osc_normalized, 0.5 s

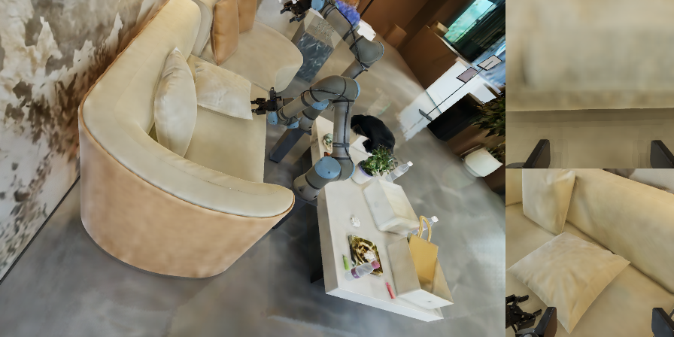R 431 -528 880, 53 59 -61, 74 -67 -1, 85. L 407 -191 414, 86 9 -51, 11 -99 0, 86. Camera 666 1246 1328, -25 -69 -68, -89 -10 44

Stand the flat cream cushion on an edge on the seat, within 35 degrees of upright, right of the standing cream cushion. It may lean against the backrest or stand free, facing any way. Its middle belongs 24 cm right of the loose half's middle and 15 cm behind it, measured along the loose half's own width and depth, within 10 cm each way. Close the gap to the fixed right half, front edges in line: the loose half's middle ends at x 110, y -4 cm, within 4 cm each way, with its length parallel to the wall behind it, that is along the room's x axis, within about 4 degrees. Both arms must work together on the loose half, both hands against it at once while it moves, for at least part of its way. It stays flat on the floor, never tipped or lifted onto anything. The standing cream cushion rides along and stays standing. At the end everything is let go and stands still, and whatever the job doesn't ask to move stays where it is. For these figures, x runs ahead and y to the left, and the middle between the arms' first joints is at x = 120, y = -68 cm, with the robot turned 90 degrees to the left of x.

[0.000, 0.000, 0.000, 0.000, 0.000, 0.000, -0.94, 0.160, 0.008, -0.018, 0.000, 0.000, 0.000, -0.95]
